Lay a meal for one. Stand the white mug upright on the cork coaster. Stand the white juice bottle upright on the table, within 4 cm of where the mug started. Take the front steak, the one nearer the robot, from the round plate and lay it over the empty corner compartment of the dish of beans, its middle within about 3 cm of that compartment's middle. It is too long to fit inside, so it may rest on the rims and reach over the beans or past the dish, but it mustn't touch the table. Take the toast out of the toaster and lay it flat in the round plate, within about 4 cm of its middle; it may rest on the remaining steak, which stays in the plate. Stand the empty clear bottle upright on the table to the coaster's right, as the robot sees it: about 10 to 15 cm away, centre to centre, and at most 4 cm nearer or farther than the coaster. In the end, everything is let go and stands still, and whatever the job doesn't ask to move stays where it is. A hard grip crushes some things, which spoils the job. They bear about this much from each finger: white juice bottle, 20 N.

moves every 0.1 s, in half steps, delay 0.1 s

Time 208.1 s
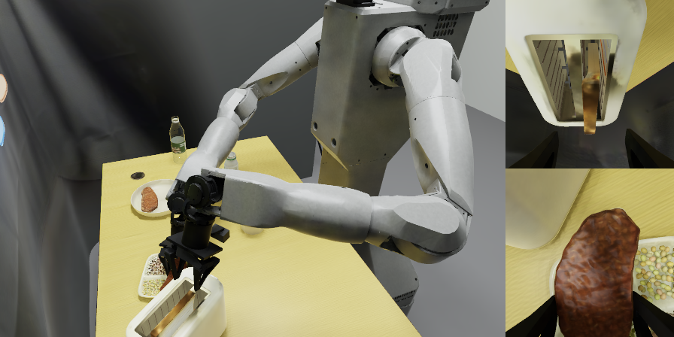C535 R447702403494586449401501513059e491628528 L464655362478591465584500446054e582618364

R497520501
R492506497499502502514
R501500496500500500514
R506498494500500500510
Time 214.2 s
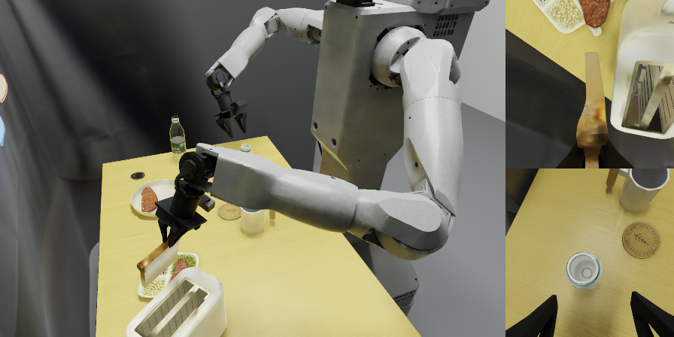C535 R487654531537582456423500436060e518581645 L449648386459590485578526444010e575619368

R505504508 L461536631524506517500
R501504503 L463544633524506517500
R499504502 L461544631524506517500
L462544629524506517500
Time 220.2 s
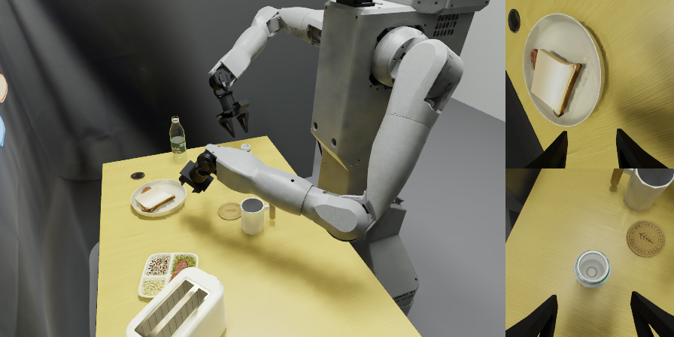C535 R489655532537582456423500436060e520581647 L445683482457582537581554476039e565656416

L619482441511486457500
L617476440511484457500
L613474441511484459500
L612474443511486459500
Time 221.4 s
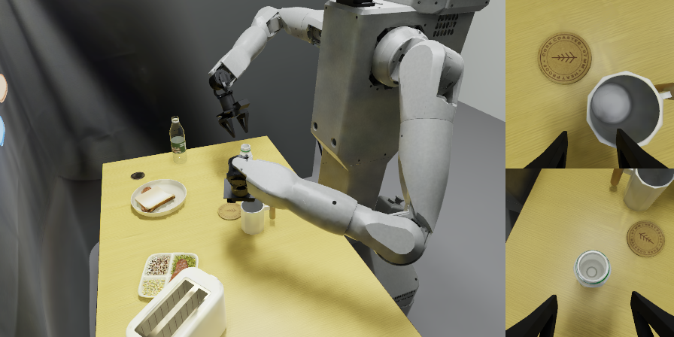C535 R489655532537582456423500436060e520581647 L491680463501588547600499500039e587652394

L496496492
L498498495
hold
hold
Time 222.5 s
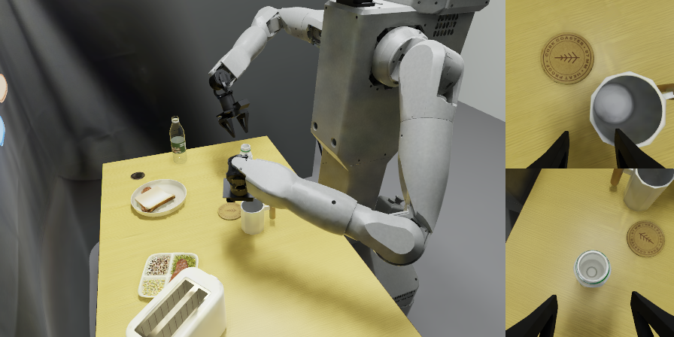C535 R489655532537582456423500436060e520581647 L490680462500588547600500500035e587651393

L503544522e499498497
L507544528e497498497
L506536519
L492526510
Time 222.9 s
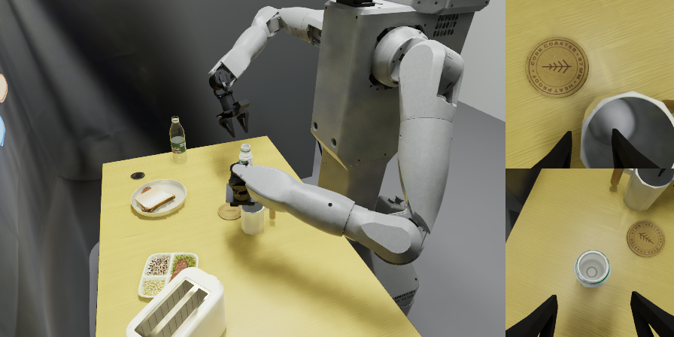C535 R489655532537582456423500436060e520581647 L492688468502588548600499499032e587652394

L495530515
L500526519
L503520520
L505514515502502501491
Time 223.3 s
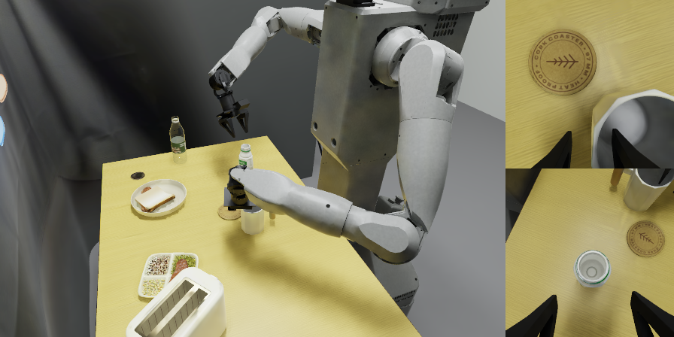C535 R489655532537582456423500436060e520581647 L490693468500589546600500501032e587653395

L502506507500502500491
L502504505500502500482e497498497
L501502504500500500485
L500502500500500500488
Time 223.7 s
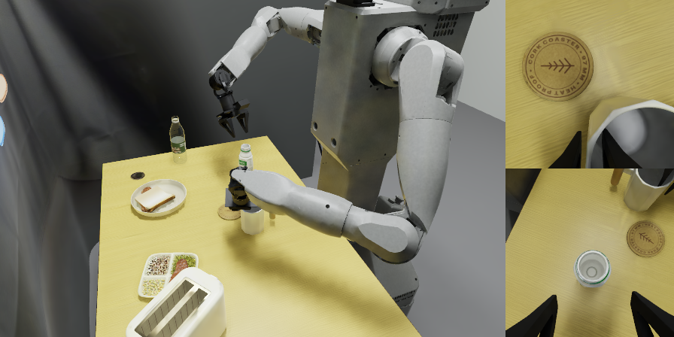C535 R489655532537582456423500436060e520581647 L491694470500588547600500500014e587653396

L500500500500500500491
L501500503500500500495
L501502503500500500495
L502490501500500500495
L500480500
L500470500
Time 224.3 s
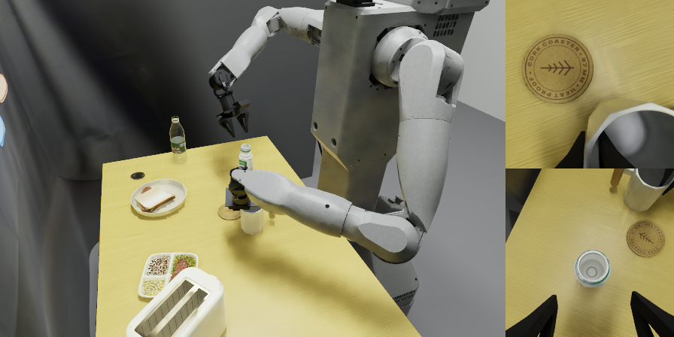C535 R489655532537582456423500436060e520581647 L491695470500588547600500500011e587653396

L499460502
L497464501
L494474498
L497486497e492488487
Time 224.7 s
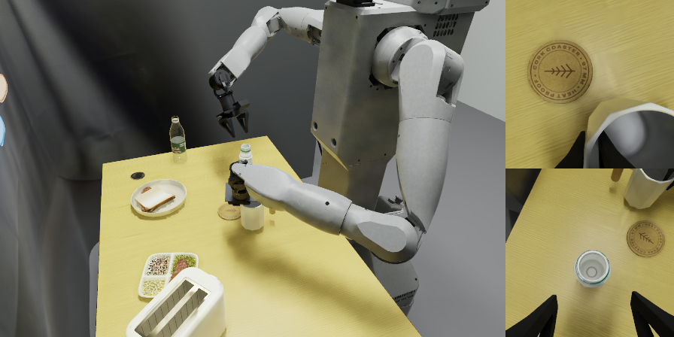C535 R489655532537582456423500436060e520581647 L491690470500589547600499500011e586652395

L501492498e496490488
L498492495
L500496500
L499496502
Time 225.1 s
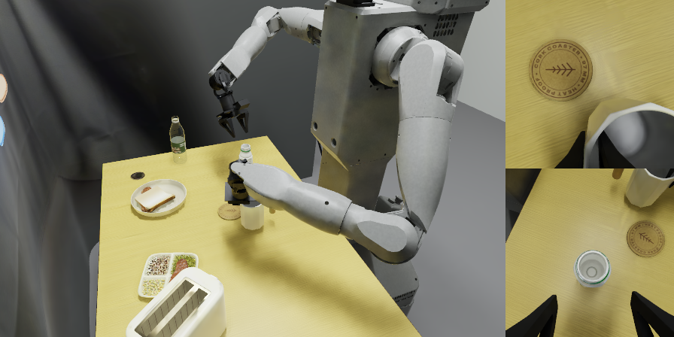C535 R489655532537582456423500436060e520581647 L491689470501589547600499500011e585651393

L500496500
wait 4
L492500510
L482500519
L464498536
L450498556
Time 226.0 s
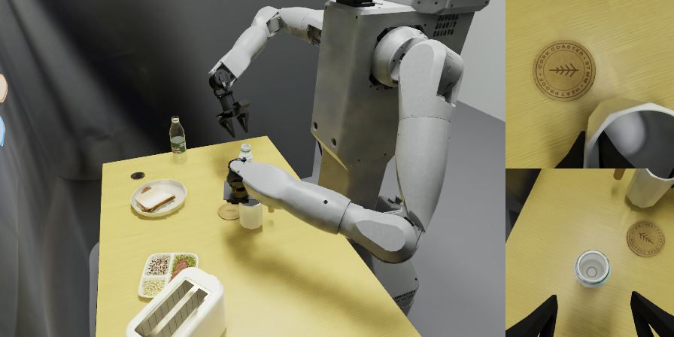C535 R489655532537582456423500436060e520581647 L489688471500589546600500501011e582651394

L438498571
L432496577
L439496569e429498549
L447498558e441494540
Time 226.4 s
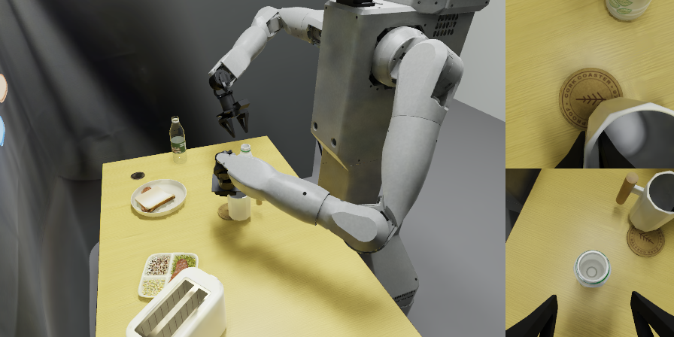C535 R489655532537582456423500436060e520581647 L479689481500589546600499501011e572652403

L467510533
L481520518
L493526508
L499528504
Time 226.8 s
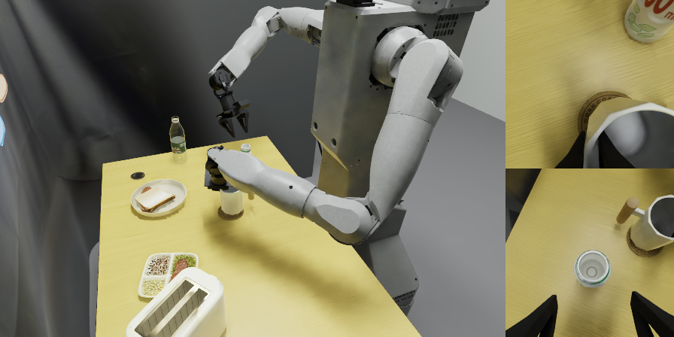C535 R489655532537582456423500436060e520581647 L472690490500589547600500501011e564652409

L501518503
L502508505
L504502508
L504502508
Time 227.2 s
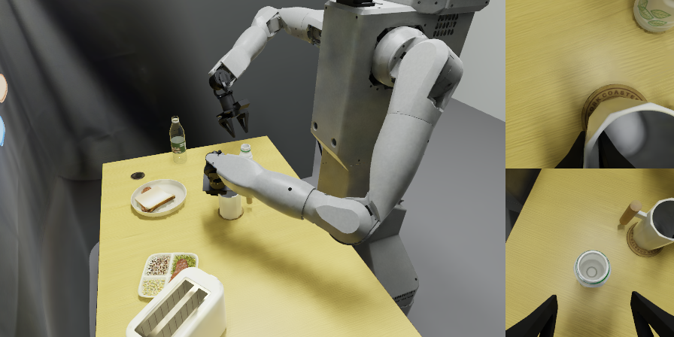C535 R489655532537582456423500436060e520581647 L471693488499589546600500502011e564652409

L502502505
L501502503
hold
hold
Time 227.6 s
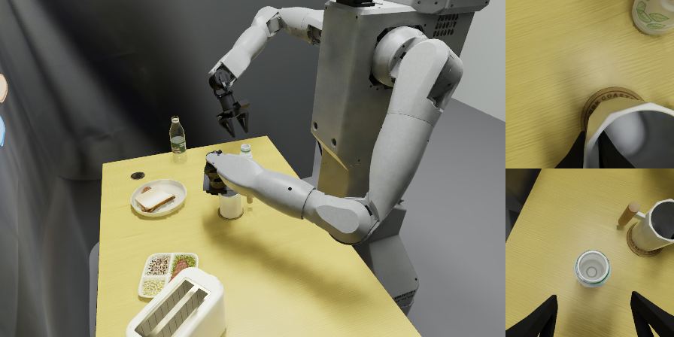C535 R489655532537582456423500436060e520581647 L471693489499589546600500501011e564652410

R504510495500500500495 L500502500500500500517
R510522489500500500495 L500502500500500500517
R516534485500500500495 L502502501500500500513
R518538479499498497495
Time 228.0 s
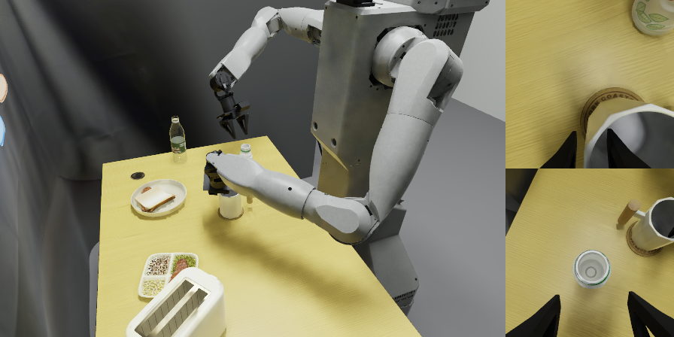C535 R489658532536582456423500437055e520581646 L471693489499589546600500501025e564652410

R518536479499498497495
R516532478
R516530480 L499484496
R516530480 L500466494
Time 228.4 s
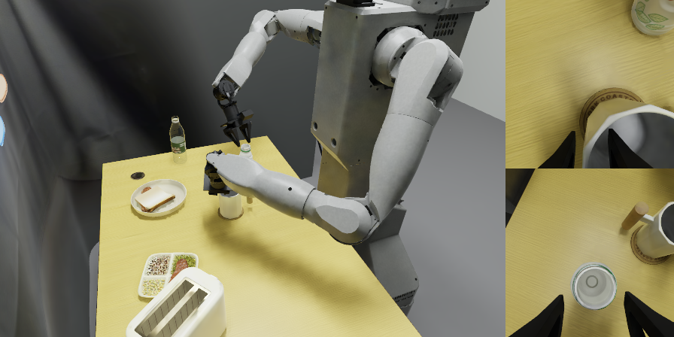C535 R493664528537581455423500436049e517584644 L471693489500589546600500501026e564652410

R512524483e495526492 L500442481
R509518488e498524493 L498424471
R508514495501500498495 L497430427
R513514498503500497495 L502446394
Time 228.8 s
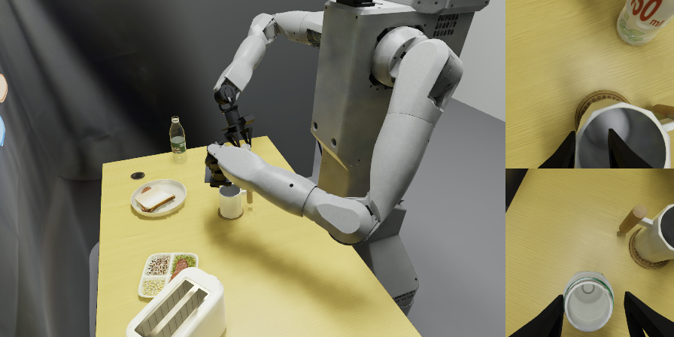C535 R493668525536581455423499436048e516587643 L473683488501588548600499499026e564650406

R509508499503500499495 L512466368
R499500496500500500495 L517472359e544450403
R499498496500498500495 L522476357e546444402
R499498496500498500495 L520472350
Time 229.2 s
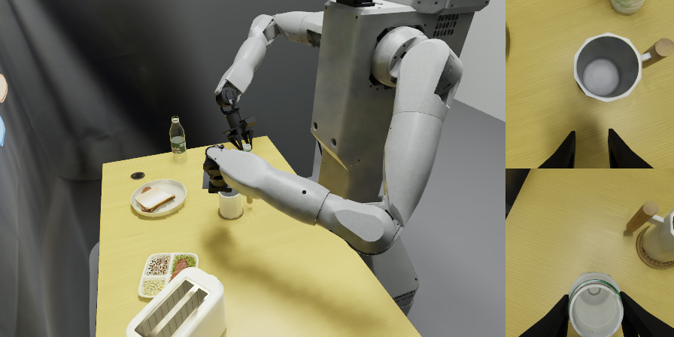C535 R495670526537582456423501437041e516588643 L475675469500588548600499500026e569645393

R501498496500500500495 L516464355
R499498497499500502495 L514466361
R498498499499500502495 L516478391e537446439
R498498499500500500507 L514484414e528450446
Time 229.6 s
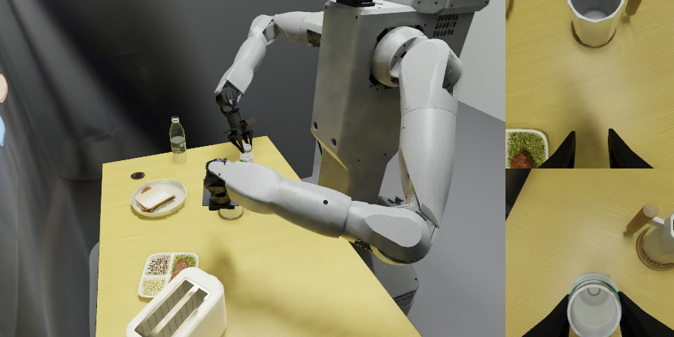C535 R495670526537582456423501436038e516588643 L479668439500588548600500500026e579635378

R497490501 L505486438
R500482500 L500488458
R500470500 L498492482
R499466502 L498496493e497478484
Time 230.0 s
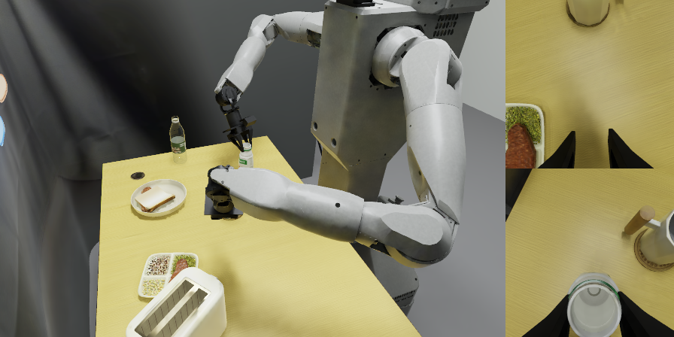C535 R495667525537582456423501436038e516588643 L481667429500589547600500500026e583628371

R499474504 L498496495e497476484
R499482504 L495492490
R503492503 L493490485
R501496503 L497494490
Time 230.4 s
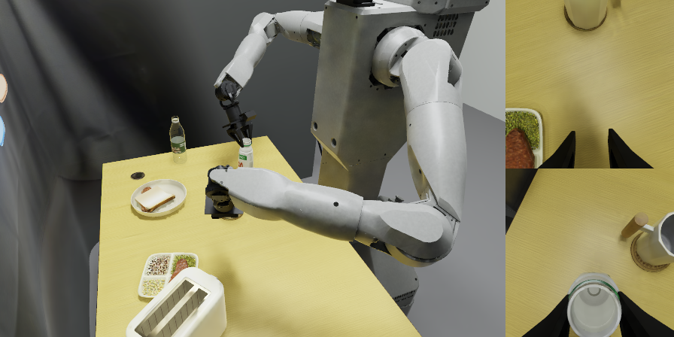C535 R495663525537582456423500436038e517586643 L481667431501588547600499500026e583626370

hold
hold
hold
hold
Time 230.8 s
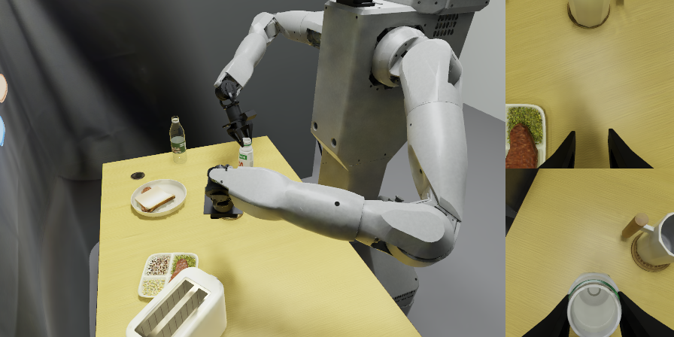C535 R495662525537582456423501436038e517586643 L481666429500588547600500500026e583626369

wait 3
R512500490
R525502479
R550502454
R570502436
R590504411
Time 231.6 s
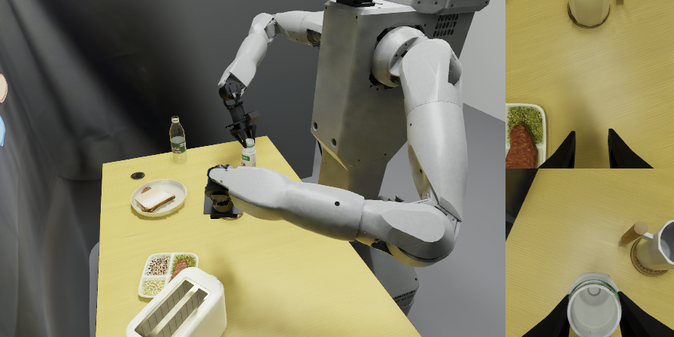C535 R500662520535582456422500438038e515588642 L481666429500588547600500500026e583626369

R595504396
R570502376
R547500364496494499500
R499504355e412574373
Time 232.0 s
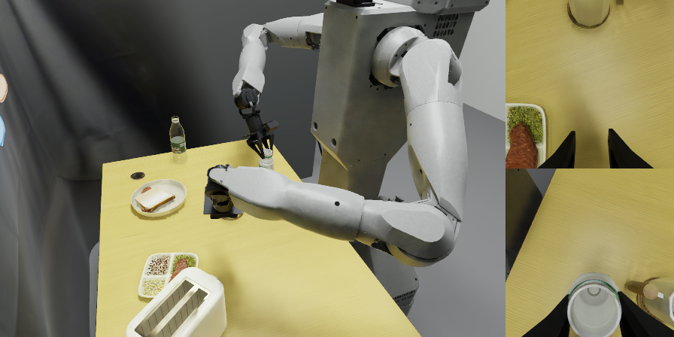C535 R514662502537582456423501437038e505597631 L481666429500588547600500500026e583626369

R470502342e409568357
R451502342e415558352
R437500343e420546350
R444508367e437538373
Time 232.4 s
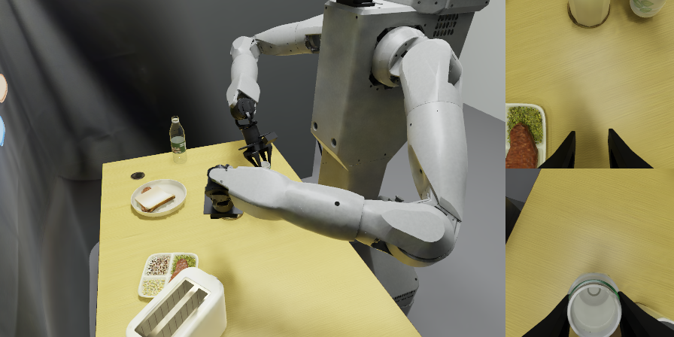C535 R510664483537582456423501437038e493605614 L481666429500588547600500500026e583626369

R453518394e454530396
R475530434e475524434
R498532471
R507522498
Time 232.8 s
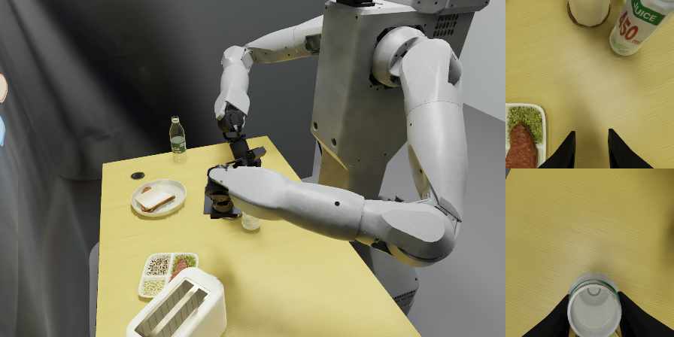C535 R502666466536582455423499436038e486610598 L481666429500588547600500500026e583626369

R504514501
R503504499
hold
hold
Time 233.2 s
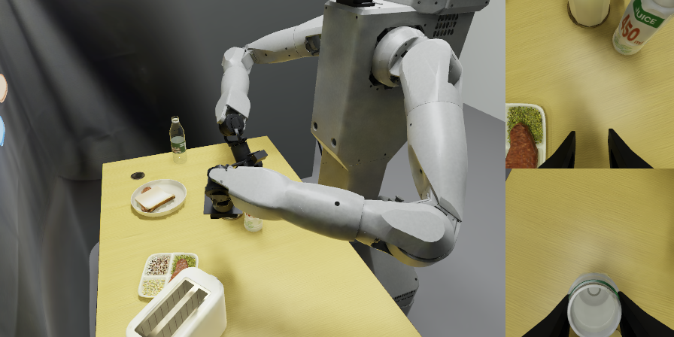C535 R503669467537582456423501436038e486611598 L481666429500588547600500500026e583626369

R499500497500500500521
R501500498500500500521
R501500498500500500512
hold
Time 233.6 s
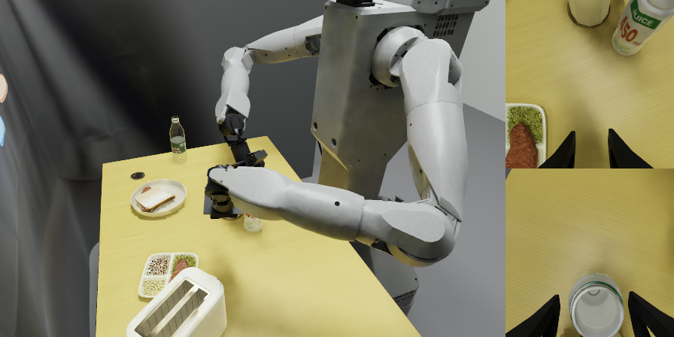C535 R502669467537582456423501436057e486611598 L481666429500588547600500500026e583626369

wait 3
R496486505
R492472510
R479444522
R468428535
R447436559499508502500
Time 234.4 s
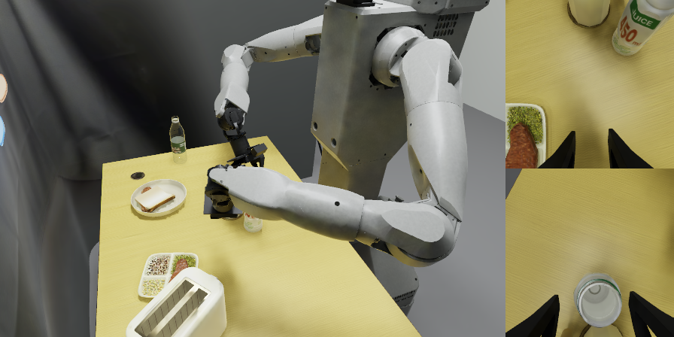C535 R502662468538581456424501435057e486608601 L481666429500588547600500500026e583626369

R434452578499512502500
R425476603501514498500
R420490616501516498500
R414494620500516500500
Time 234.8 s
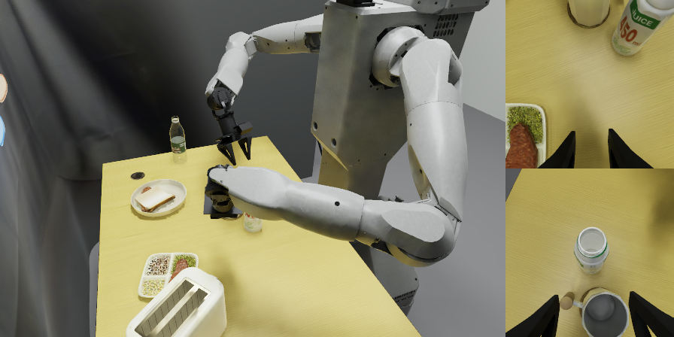C535 R490652483535581452420499440057e491599614 L481666429500588547600500500026e583626369

R412494621500518500500
R412492619500518500500
R417492617499516497500
R418492615499516497500
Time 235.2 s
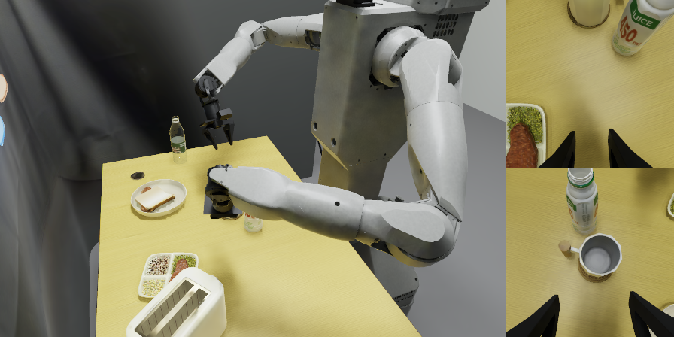C535 R473651505531580448414499448057e502591630 L481666429500588547600500500026e583626369

R416492616500518500500
R417492617500518500500
R419490618499516497500
R417490617499516497500
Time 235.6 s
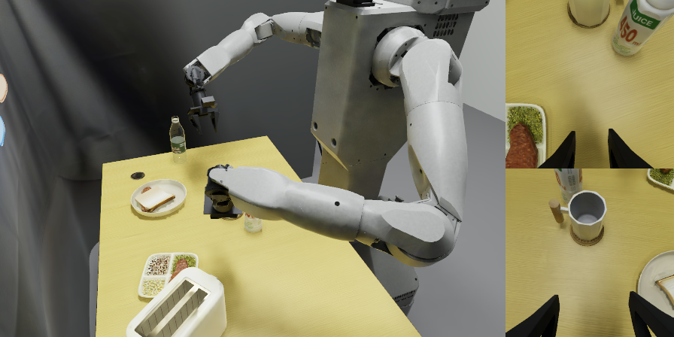C535 R458649526526579444410500457057e510586639 L481666429500588547600500500026e583626369

R416490614500518500500
R419488613500518500500
R421488614498516499500
R418488615498516499500
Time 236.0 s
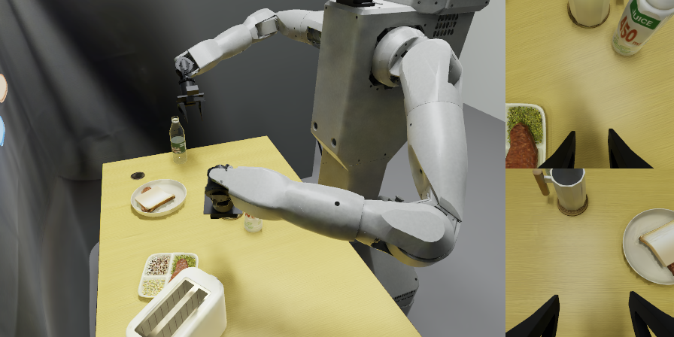C535 R442647548521578441406500467057e515582643 L481666429500588547600500500026e583626369

R418488615500516500500
R419488611500516500500
R421486607497516501500
R433496593497514501500
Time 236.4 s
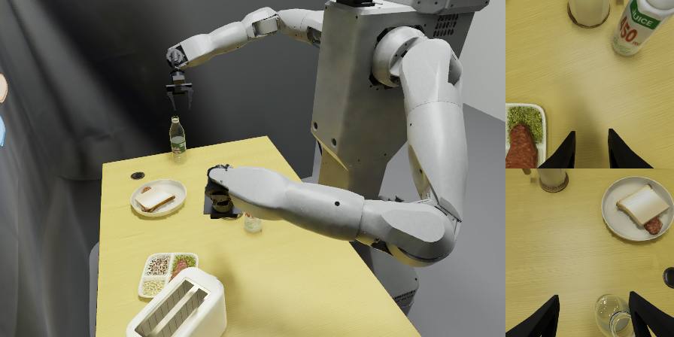C535 R426645570515577438403500477057e516582644 L481666429500588547600500500026e583626369

R445508576498510499500
R469520540
R484528514
R498520499
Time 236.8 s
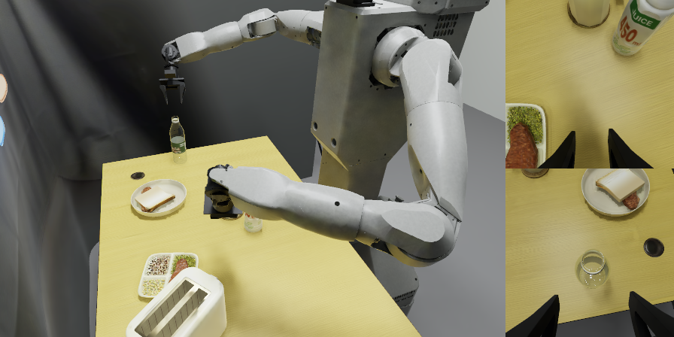C535 R416646584510576436401499483057e514583642 L481666429500588547600500500026e583626369

R503512499
hold
hold
hold
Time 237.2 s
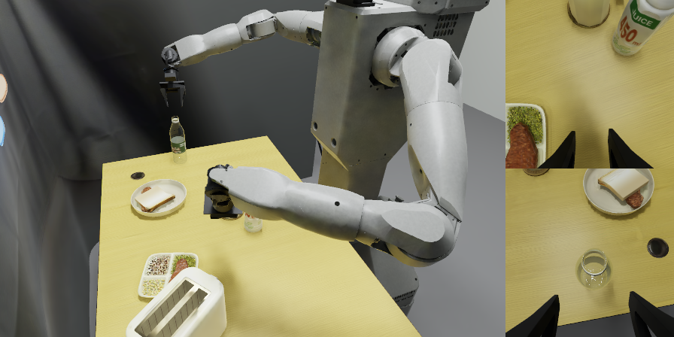C535 R416649584512576436402500483057e513584641 L481666429500588547600500500026e583626369

hold
R501510492500502500495
R501518479500502500495
R506530470501500498492
R507536462501498498492
R507538462501498498494
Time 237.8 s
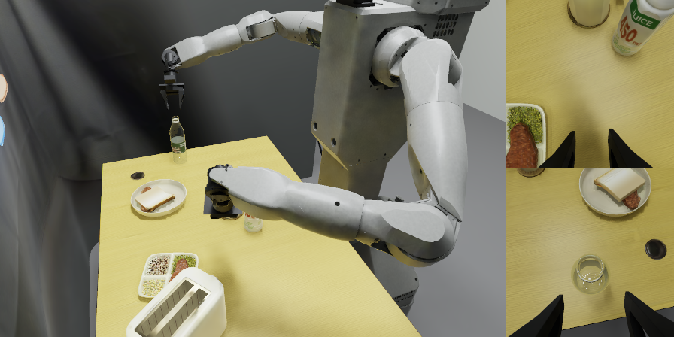C535 R416651581510576436401499484048e512584641 L481666429500588547600500500026e583626369

R508536467
R508532473
R508532473
R508528477
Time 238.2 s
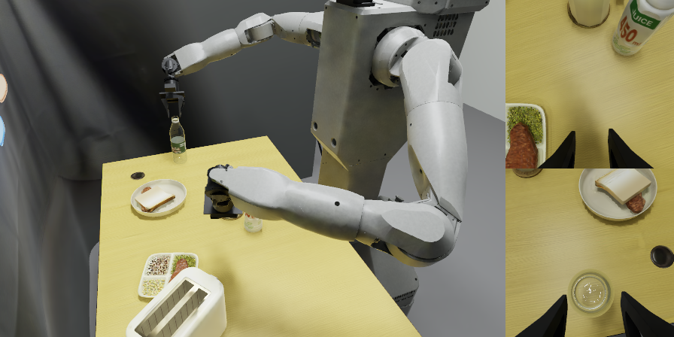C535 R416658575510576436401500484044e511586639 L481666429500588547600500500026e583626369

R507522481
R504512489500500500495
R501506496500500500495
R503504499500500500492
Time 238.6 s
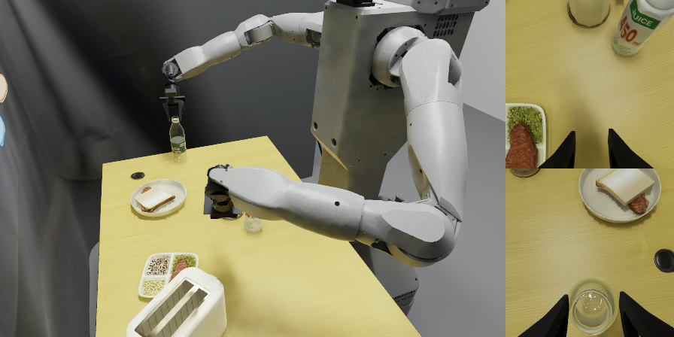C535 R417661572510576436401500484040e510588638 L481666429500588547600500500026e583626369

R502502501501500498492
R502502501501500498492
R503502499500500500492
R501502498500500500492
